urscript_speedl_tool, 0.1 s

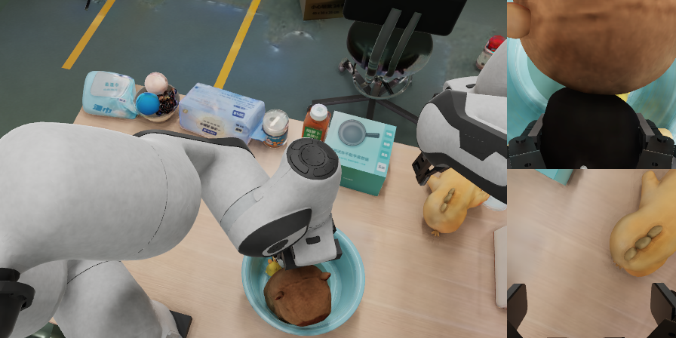R 358 728 419, 0 100 0, 98 0 18, 85. L 78 817 309, 0 100 0, -98 0 -21, 54. Camera 968, 0 86 51, 100 0 0

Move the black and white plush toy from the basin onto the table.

speedl(in_tool([0.000, 0.000, 0.000, 0.00, 0.00, 0.00]), a=5) # right
rq_move(1) # right
speedl(in_tool([0.000, 0.000, -0.027, 0.00, 0.00, 0.00]), a=5) # left
rq_move(214) # left
